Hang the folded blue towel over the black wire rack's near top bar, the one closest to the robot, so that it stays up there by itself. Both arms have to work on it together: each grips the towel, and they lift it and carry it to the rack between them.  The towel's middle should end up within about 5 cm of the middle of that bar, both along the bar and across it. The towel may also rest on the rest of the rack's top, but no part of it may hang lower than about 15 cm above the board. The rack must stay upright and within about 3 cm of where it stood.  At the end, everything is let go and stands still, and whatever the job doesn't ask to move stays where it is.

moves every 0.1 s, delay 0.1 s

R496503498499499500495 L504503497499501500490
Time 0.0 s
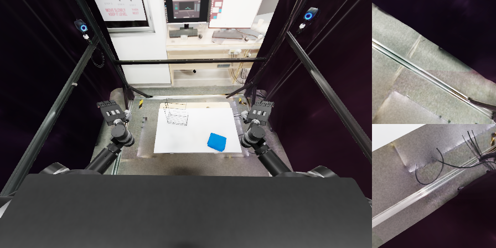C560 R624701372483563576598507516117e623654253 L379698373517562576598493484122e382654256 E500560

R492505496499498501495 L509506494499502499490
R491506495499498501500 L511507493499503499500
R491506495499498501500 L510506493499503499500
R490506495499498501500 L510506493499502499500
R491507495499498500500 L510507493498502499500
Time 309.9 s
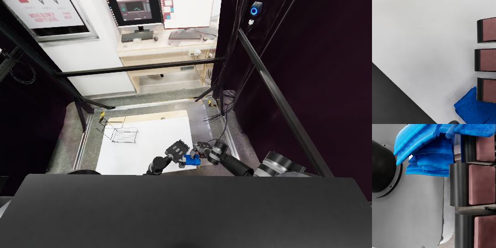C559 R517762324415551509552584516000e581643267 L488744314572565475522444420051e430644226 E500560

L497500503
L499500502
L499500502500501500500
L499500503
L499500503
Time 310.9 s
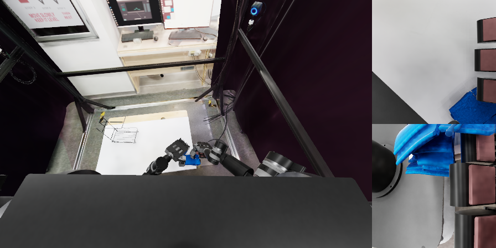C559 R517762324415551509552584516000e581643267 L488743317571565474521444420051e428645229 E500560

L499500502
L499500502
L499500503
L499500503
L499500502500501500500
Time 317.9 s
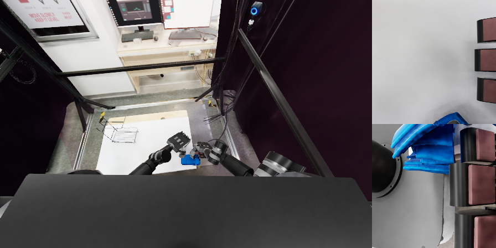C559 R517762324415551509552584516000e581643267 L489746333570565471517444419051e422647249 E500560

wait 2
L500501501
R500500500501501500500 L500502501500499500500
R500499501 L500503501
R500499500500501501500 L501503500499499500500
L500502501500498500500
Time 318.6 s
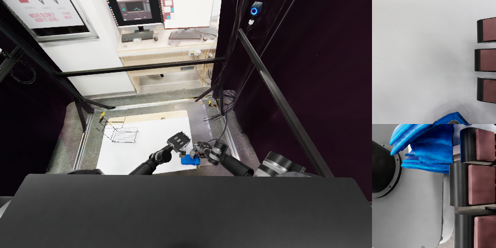C559 R517762324415551510552584516000e581644266 L489747333570565471518444419051e422647250 E500560

L501502501
R500499501501501501500 L501503500499499500500
L500502501499498500500
L500501501
R499499500501501501500 L501502500
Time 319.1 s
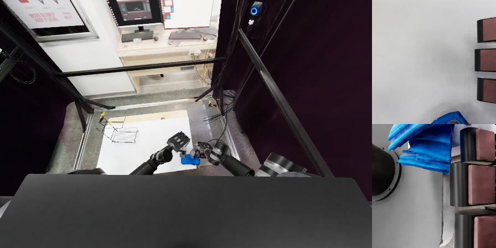C559 R517762325414550512551584516000e583644265 L489748334571565473521444420051e423646251 E500560

R499499501 L501503500500499499500
R500499500501501501500 L501502501
L500502501500499500500
R500500500 L500503501500498500500
R500499501501502501500 L500503500
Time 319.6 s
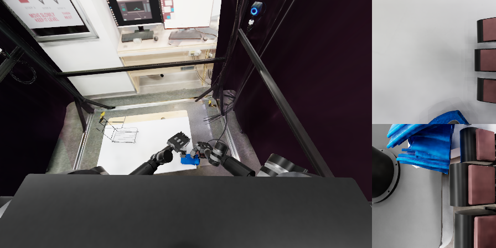C559 R517761325414549513551585516000e584645264 L489749334572564474522444420051e423646252 E500560

L501502501500499500500
L501502501500498500500
hold
R500499501501501501500 L500502500
L500503500
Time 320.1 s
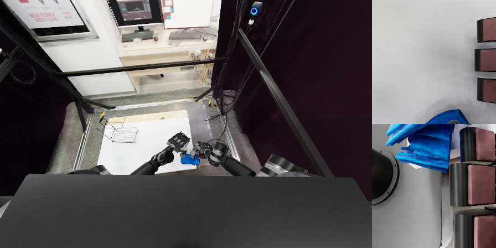C559 R517761325414548515550585516000e584645264 L489750334573564476524443421051e424646253 E500560

R500500500500501501500 L500503500500499500500
L500502500
R500499500 L501502500
L501503500500499500500
R500500501500501501500 L500502500
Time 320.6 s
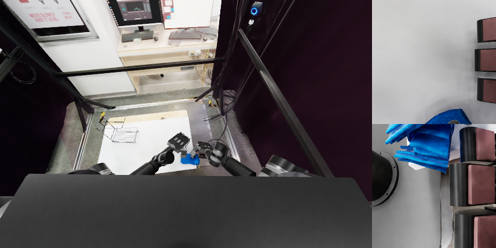C559 R517761325413547516549585516000e585646263 L490751334574564477525443421051e424646254 E500560

L500502500500499500500
R500499500 L500503500
R500499500501501501500 L501502500
L501502500500499500500
R500500500 L500503500
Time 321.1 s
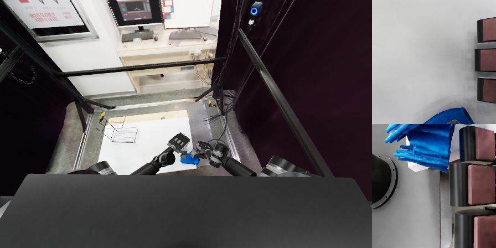C559 R517760325413546517548586516000e586646263 L490752333574564478526443422051e425645255 E500560

L500503500500499501500
L500502501
R500499501501501501500 L501502500
L500502500500499500500
hold
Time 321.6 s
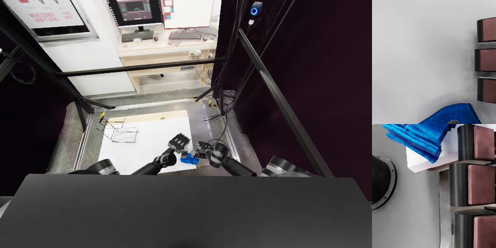C559 R517760325413545518548586516000e586647262 L490754333574564479528443422051e426644256 E500560

hold
hold
hold
hold
hold
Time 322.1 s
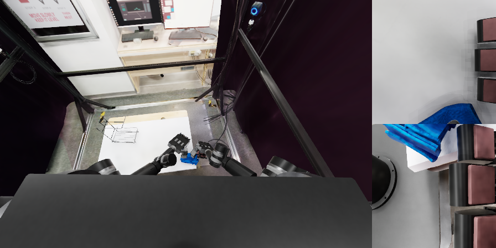C559 R517760325413545518548586516000e586647262 L490754333574564480528443423051e427644257 E500560

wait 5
L501501500
L501502500
L501502500
L501502500501500501500
L501502500
L501502500
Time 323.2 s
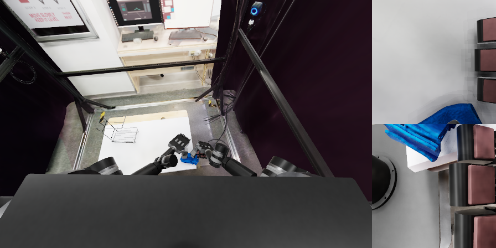C559 R517760325413545518548586516000e586647262 L491755333574565480528444422051e428643258 E500560

L500502500
L501502499
L501502499e495502502
Le493503502
L500500499
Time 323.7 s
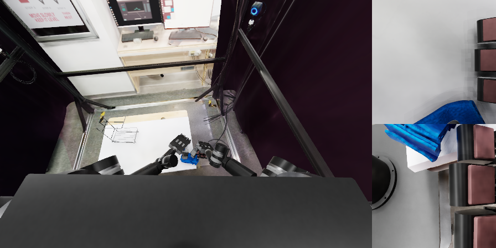C559 R517760325413545518548586516000e586647262 L491756333573565480528444422051e428643259 E500560

L500501498
L499501498
L499501498
L499501497
L500501498
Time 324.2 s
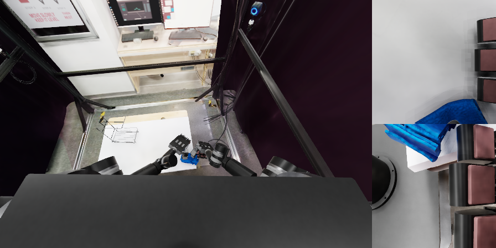C559 R517760325413545518548586516000e586647262 L491756332574565480528444422051e427644258 E500560

hold
L500500499
L499500498e494504497
L499501497
L500501497
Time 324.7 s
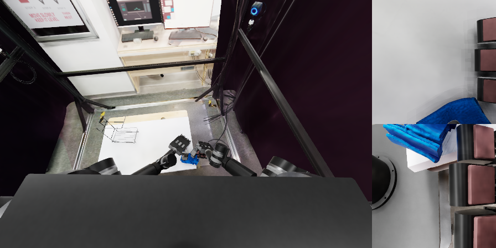C559 R517760325413545518548586516000e586647262 L491756331573565480528445422051e426645257 E500560

L499501497
L499501498
hold
L500500498
L500500497
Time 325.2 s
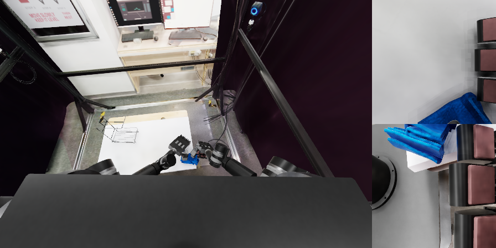C559 R517760325413545518548586516000e586647262 L491756330574565480528444422051e425645256 E500560

L499501497
L499501497
L500501497
hold
hold
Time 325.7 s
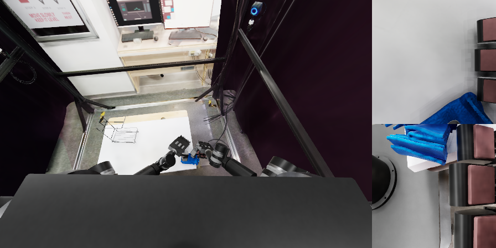C559 R517760325413545518548586516000e586647262 L491756329574565480528444422051e425646254 E500560

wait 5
R499499500500500502500
R499498500500500504500
R500498500500501504500
R500498500500501504500
R500498500500500505500
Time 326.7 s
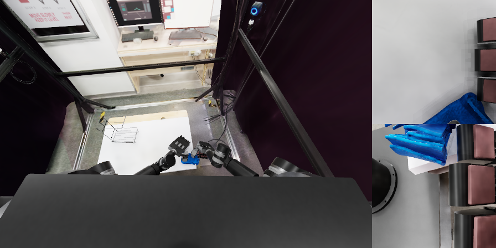C559 R516759325411541519544588516000e589648261 L491756328574565480528444422051e425646254 E500560

R500498500501500505500
R500498500501500504500
R499498500500500504500
R499498500500500504500
R499498500501500505500
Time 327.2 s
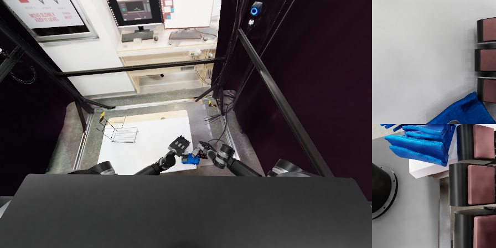C559 R516758325408533519537592517000e593649260 L491756328574565480528444422051e425646254 E500560

R499498500502500507500
R500498500502500507500
R501499500501500506500
R500499500501499506500
R500498500502500507500
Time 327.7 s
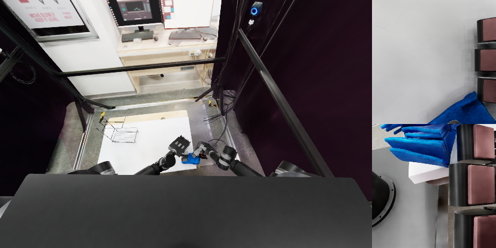C559 R515757325404521520525595519000e595650259 L491756328574565480528444422051e425646254 E500560

R500498500502500507500
R499499499502499505500
R499499499502499505500
R499500498503498505500
R500501499503498505500
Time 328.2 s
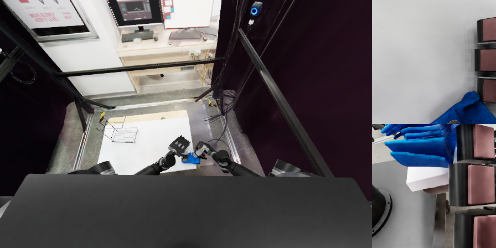C559 R515756326403507523512597521000e596651259 L491756328574565480529444422051e425646254 E500560

R500501498503497505500
R501502498501499503500 L499502499
R501503498 L498502500
L498499499502503502500
L498498499502503502500
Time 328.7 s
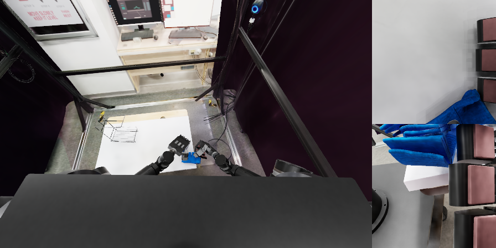C560 R518751323403501523507597524000e601650255 L495752327574564480528443423051e427645250 E500560

L499498499
hold
hold
hold
hold
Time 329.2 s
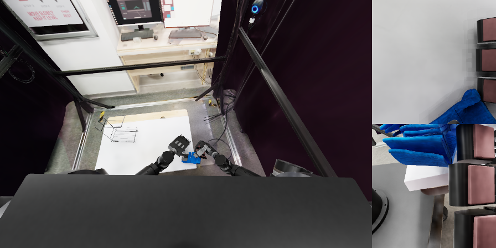C560 R518751323403501522506597524000e601650255 L494751326573565479527444421051e427645249 E500560

hold
L500500501500501500500
L500500502499501500500
L500500503499501501500
L500499502
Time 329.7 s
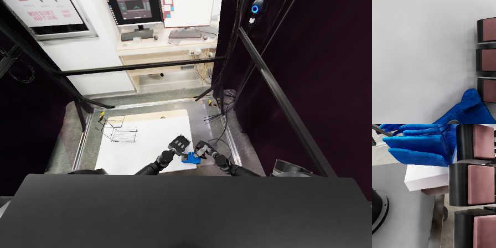C560 R518751323403501522506597524000e601650255 L494752327573565478527444422051e427645249 E500560

L500499502499501500500
L501499502498502500500
L501499503
L500499503499501501500
L500499502
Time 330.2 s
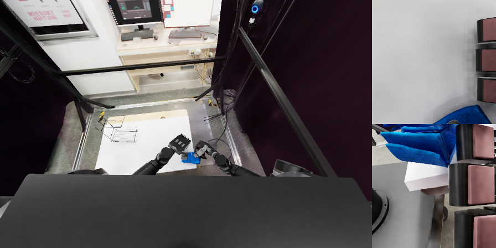C560 R518751323403501522506597524000e601650255 L494751328571566475525443422051e429644250 E500560

L501499502499501500500
L500499502
L501499502
L502500502499501501500
L501500502
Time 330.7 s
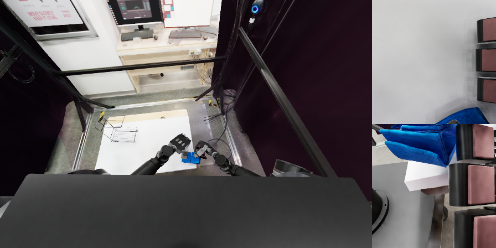C560 R518751323403501522506597524000e601650255 L494751329570566473525442422051e431642252 E500560

L502499502499500500500
L502499502499501501500
L502499502
L502499502499501500500
L502500502
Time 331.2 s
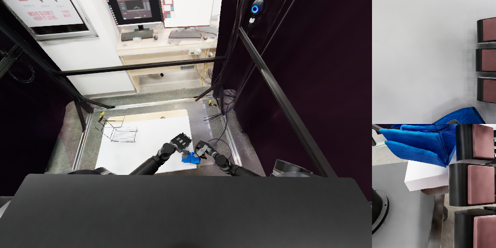C560 R518751323403501522506597524000e601650255 L495750330569567471525441423051e433640254 E500560

L502499502499501501500
L502499502
L503499502499500500500
L502499502
L502499502499501500500
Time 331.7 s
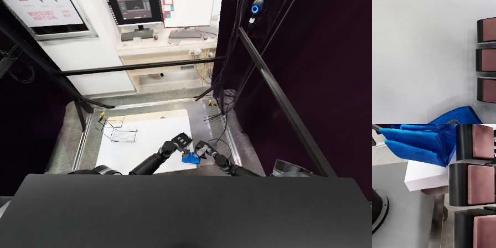C560 R518751323403501522506597524000e601650255 L496750331568567469525440424051e435638257 E500560

hold
L502500501499501501500
L503500501
L503499502
L502500501
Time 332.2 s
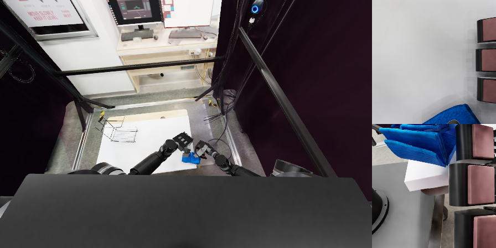C560 R518751323403501522506597524000e601650255 L497750331567567467524439424051e437636260 E500560

L502500501499501500500
L503500501
L503500501500501501500
L502500501
L503499501499501500500
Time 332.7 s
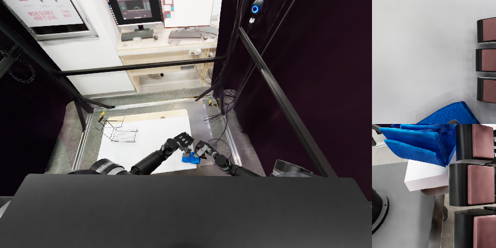C560 R518751323403501522506597524000e601650255 L498750331566567466524439425051e437635263 E500560

L503500501
L502500501500501500500
L502500501500502501500
L502500501
L501499502
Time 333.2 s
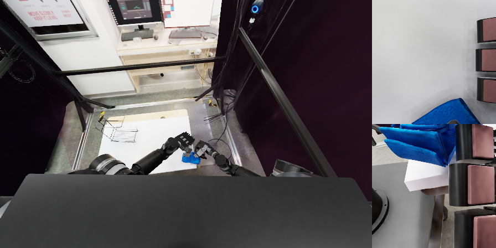C560 R518751323403501522506597524000e601650255 L499750332564568464523438425051e438634265 E500560

hold
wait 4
L500501499
L500502498499500500500
L500502498
L500501499
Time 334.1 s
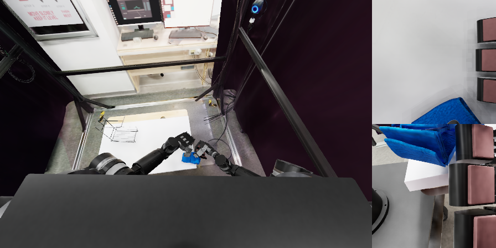C560 R518751323403501522506597524000e601650255 L499750331564567464523438425051e438633266 E500560

L500502498
L500502498
L499501498
L500501498
L500502497
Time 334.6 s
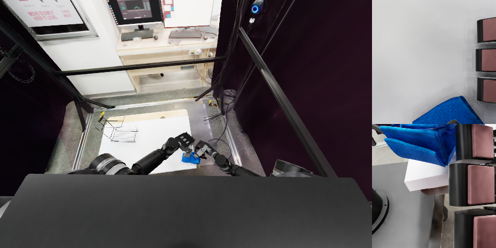C560 R518751323403501522506597524000e601650255 L499750331564567463523438425051e438633265 E500560

L499501498
L500501497
L500501497
L500501498
L500501498
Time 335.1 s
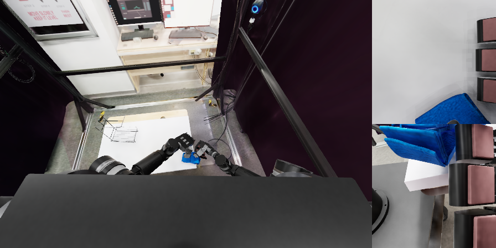C560 R518751323403501522506597524000e601650255 L499751329564567463523438425051e438634264 E500560

L499501498
L499501498
L500501497
L500501497
L500501497
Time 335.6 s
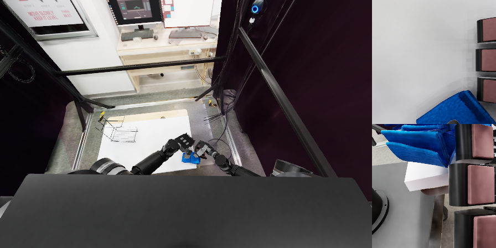C560 R518751323403501522506597524000e601650255 L499751329564567464523438425051e438634262 E500560

L500500497
L500500497
L500501497
L500501497
hold
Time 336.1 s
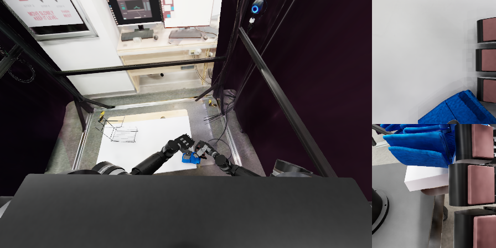C560 R518751323403501522506597524000e601650255 L499751327564567464523438425051e438635261 E500560

L500501498
L500500498
L500500497
L500501497
L500501497
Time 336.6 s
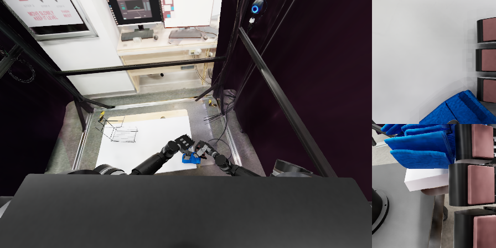C560 R518751323403501522506597524000e601650255 L499751326564567464523438425051e439635259 E500560

L500500497
L500501497
L500501497
L500500497
hold
